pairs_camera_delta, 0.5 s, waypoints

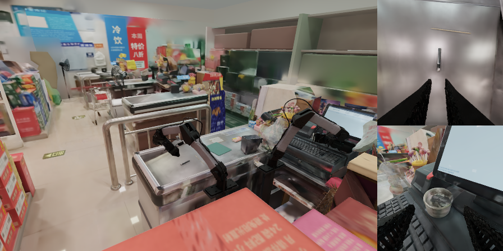R 955 76 1399, 25 -20 95, 97 9 -24, 93. L -84 221 1490, 50 64 58, 54 30 -79, 28. Camera 836, 0 -93 -37

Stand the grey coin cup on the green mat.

R: position x=-20 y=+2 z=+13 rotation rx=-1.2 ry=+1.6 rz=+0.4 grip=+1 | L: position x=+0 y=+0 z=+0 rotation rx=+0.0 ry=+0.0 rz=-0.1 grip=+1
